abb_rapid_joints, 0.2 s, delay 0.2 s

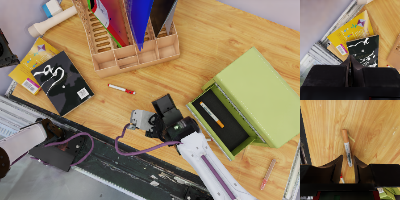R joints 52 102 60 -37 -15 -51, 190 -41 25, -8 31 -95, 97 25 0, 32. L joints 45 73 61 -53 0 -1, 191 494 152, 29 30 -91, 71 -70 0, 0. Camera 155 1 749, 15 6 -99, 40 -92 0
T_ROB_R: MoveAbsJ [51.9,101.6,60.4,-37.0,-14.8,-50.8], vmax, fine, tool0;
T_ROB_R: g_MoveTo 32.2;
T_ROB_L: MoveAbsJ [44.6,73.0,60.8,-52.7,-0.5,-0.6], vmax, fine, tool0;
T_ROB_L: g_MoveTo 0.0;

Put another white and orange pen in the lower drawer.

T_ROB_R: MoveAbsJ [51.8,103.7,60.2,-36.0,-14.1,-50.0], vmax, fine, tool0;
T_ROB_R: g_MoveTo 33.4;
